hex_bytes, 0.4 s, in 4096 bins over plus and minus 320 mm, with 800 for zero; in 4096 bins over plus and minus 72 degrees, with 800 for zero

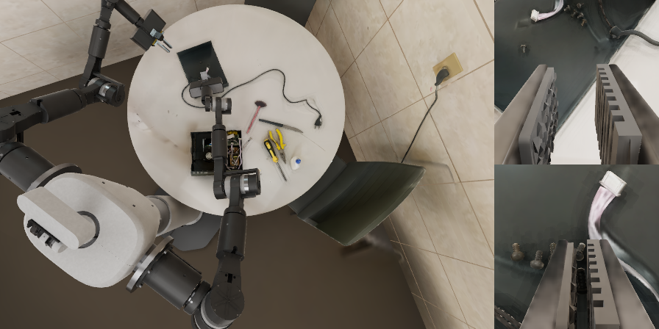R -194 1307 559, -14 72 68, 98 0 20, 4. L -345 1200 653, 61 71 -37, -52 1 -85, 15. Camera 1338, 0 99 12, 100 0 0

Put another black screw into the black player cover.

7E8802815800800800C8A800800800800800800D08
